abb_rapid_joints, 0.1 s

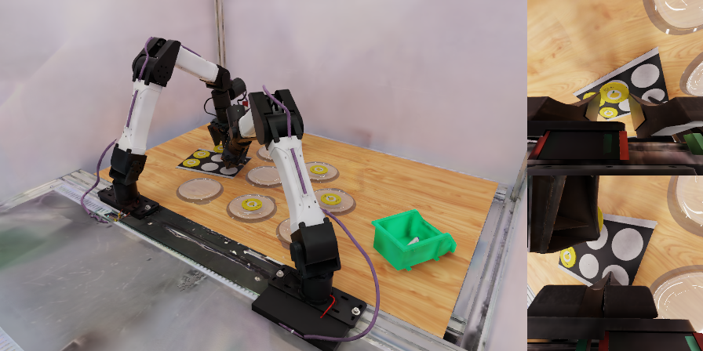R joints 55 139 103 -4 1 30, 337 214 21, 44 62 -65, 52 -77 -38, 0. L joints -2 118 88 -49 2 14, 399 294 46, 19 -4 -98, -27 -96 -2, 58. Camera -532 -560 621, 71 51 -49, 59 -81 0
T_ROB_R: MoveAbsJ [55.3,139.4,102.8,-3.8,1.1,30.0], vmax, fine, tool0;
T_ROB_R: g_MoveTo 0.0;
T_ROB_L: MoveAbsJ [-2.2,117.9,88.1,-49.0,1.6,13.6], vmax, fine, tool0;
T_ROB_L: g_MoveTo 58.0;

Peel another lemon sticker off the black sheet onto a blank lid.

T_ROB_R: MoveAbsJ [55.3,140.6,102.1,-7.0,1.2,29.9], vmax, fine, tool0;
T_ROB_R: g_MoveTo 0.3;
T_ROB_L: MoveAbsJ [-2.2,118.4,88.2,-48.9,1.5,13.6], vmax, fine, tool0;
T_ROB_L: g_MoveTo 51.6;
